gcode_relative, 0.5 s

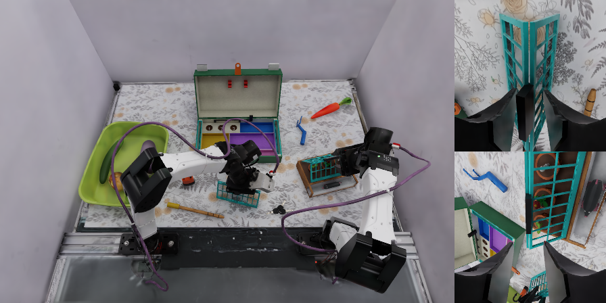R 241 -334 165, 56 -7 -82, -81 -21 -54, 34. L 183 -6 59, -8 -33 -94, -97 25 -1, 33. Camera -209 11 972, 51 3 -86, 1 -100 -3

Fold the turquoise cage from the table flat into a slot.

T2 G91 G1 X0.1 Y-0.2 Z6.9 A0.0 B0.0 C0.0 S14.2
